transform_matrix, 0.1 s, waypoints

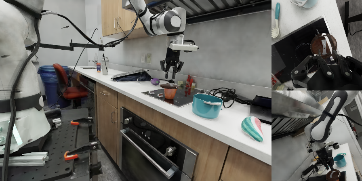R 654 115 132, 0 0 -100, -99 17 0, 42. Camera 200 -465 233, 37 89 -26, 93 -37 5
matrix: -0.169 -0.986 -0.004 0.654 -0.986 0.169 -0.002 0.115 0.002 0.004 -1.000 0.132; gripper: 0.042

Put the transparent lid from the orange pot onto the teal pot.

matrix: -0.114 -0.993 -0.002 0.655 -0.993 0.114 -0.001 0.113 0.001 0.002 -1.000 0.122
